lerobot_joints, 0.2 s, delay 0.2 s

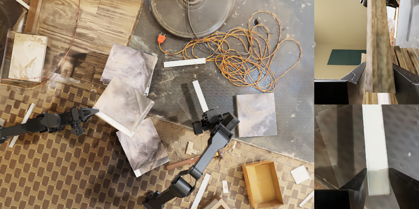R joints -2 127 104 -50 -22 -54, 493 -258 69, 27 37 -89, 82 -58 1, 24. L joints -38 11 13 -3 0 89, 192 156 237, 79 -62 -2, -3 -1 -100, 23. Camera 320 -73 1537, 4 3 -100, 63 -78 0
{"right_j1.pos": -2.2, "right_j2.pos": 127.2, "right_j3.pos": 103.6, "right_j4.pos": -50.3, "right_j5.pos": -22.2, "right_j6.pos": -53.7, "right_grip.pos": 28, "left_j1.pos": -38.2, "left_j2.pos": 10.8, "left_j3.pos": 13.2, "left_j4.pos": -3.3, "left_j5.pos": -0.3, "left_j6.pos": 88.6, "left_grip.pos": 27}

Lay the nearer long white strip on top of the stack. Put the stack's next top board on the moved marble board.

{"right_j1.pos": 10.0, "right_j2.pos": 117.1, "right_j3.pos": 104.8, "right_j4.pos": -56.3, "right_j5.pos": -12.9, "right_j6.pos": -30.1, "right_grip.pos": 0, "left_j1.pos": -58.2, "left_j2.pos": 28.0, "left_j3.pos": 13.7, "left_j4.pos": 9.9, "left_j5.pos": 2.0, "left_j6.pos": 85.5, "left_grip.pos": 0}
